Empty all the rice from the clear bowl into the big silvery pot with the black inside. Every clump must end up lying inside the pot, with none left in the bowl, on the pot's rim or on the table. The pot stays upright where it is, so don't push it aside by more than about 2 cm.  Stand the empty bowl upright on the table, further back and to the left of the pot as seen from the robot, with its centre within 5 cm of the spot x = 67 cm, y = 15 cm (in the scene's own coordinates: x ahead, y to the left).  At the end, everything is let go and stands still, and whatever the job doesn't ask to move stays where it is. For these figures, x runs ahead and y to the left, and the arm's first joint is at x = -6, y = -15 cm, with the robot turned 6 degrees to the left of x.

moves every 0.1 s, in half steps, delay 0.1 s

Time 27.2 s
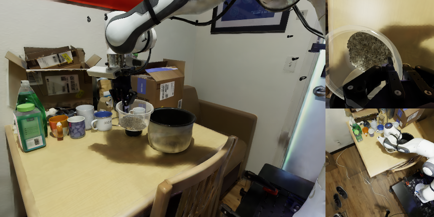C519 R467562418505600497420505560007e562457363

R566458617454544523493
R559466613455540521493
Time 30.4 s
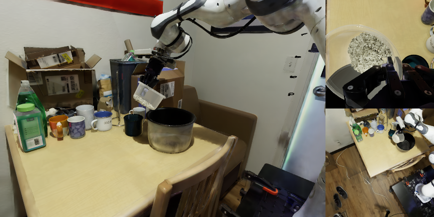C519 R478552450460583462439506579007e576467383

R492480487506494563493
R505480485511492561493
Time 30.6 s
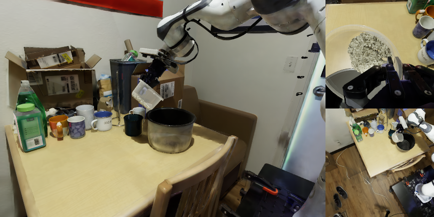C519 R475550450446574461437495578007e580466384

R517484487514490559493
R533488490519488557493
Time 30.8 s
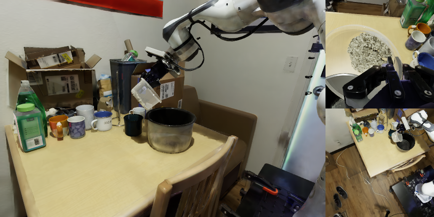C519 R475548450434564460437483576007e585466385

R540490492521488556493
R548492495523488556493
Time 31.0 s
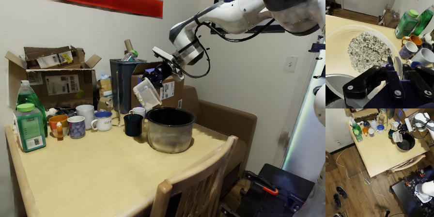C519 R477546450426554459438469572007e589465386

R551494494523488556493
R557492494520490555493
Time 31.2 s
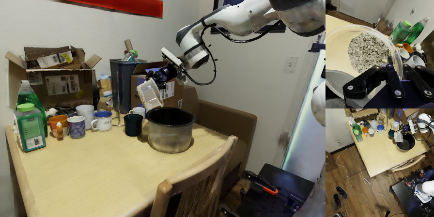C519 R480544451420544460442455568007e594465387

R561490495518492554493
R566486499516494554493
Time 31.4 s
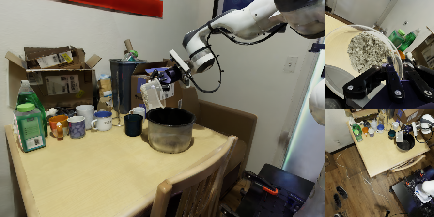C519 R484543451415534460448443563007e599466388

R568486499514496553493
R571486503512498553493
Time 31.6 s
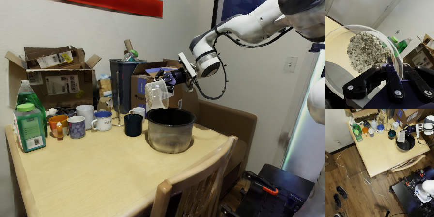C519 R489541452411523460456433560007e604468389

R571490503508500551493
R572488505504502552493
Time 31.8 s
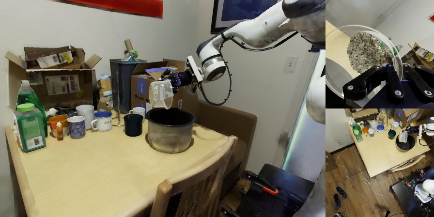C519 R495539453409512460465425557007e609471391

R573486508502502551493
R575488510497504552493
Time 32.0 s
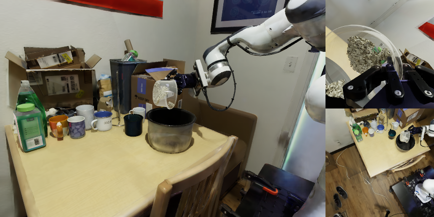C519 R501537454408500461476420555007e614474392

R575490517493504552493
R571494522487502552493
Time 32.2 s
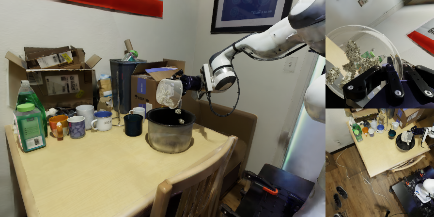C519 R508535455408488462488417555007e619478394

R566500524483500551493
R561496525481500551493
